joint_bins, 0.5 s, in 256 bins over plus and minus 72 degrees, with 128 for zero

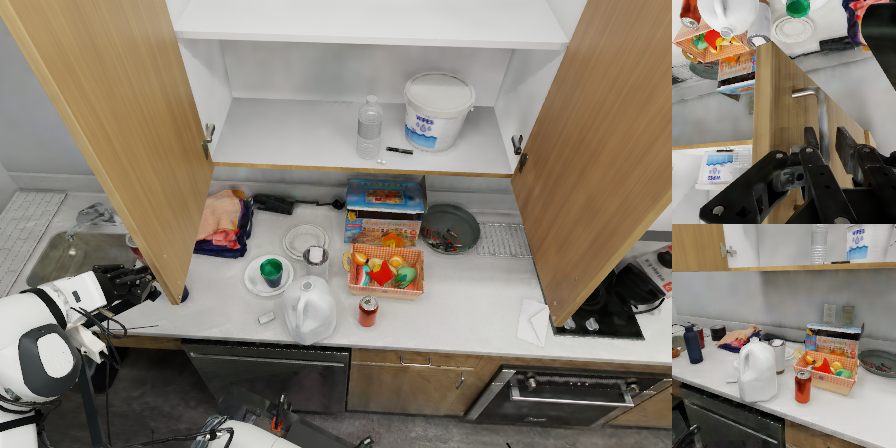R joints 2 -75 52 -130 14 112 48, 191 384 583, 81 -6 -58, 7 100 1, 22. Camera -104 -195 1374, 58 26 -77, 42 -91 0

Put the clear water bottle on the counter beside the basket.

141 130 113 136 129 103 122 63
